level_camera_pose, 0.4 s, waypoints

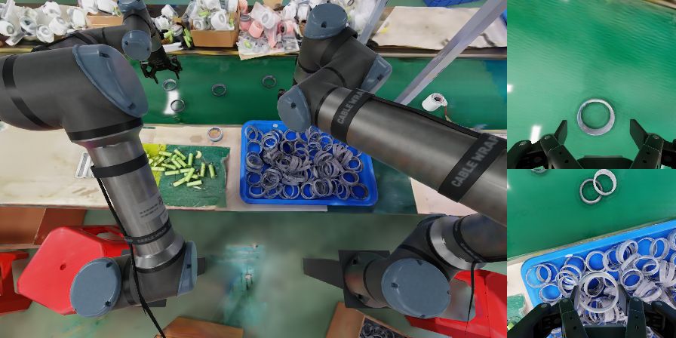R 141 592 417, 0 100 0, 97 0 -25, 57. L -366 729 697, 0 100 0, 97 0 26, 87. Camera 756, 0 93 37, 100 0 0
R535648354500600500597500475057 L408682424500600500597500526087

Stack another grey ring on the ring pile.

R488663362500600500600500508017 L409682424
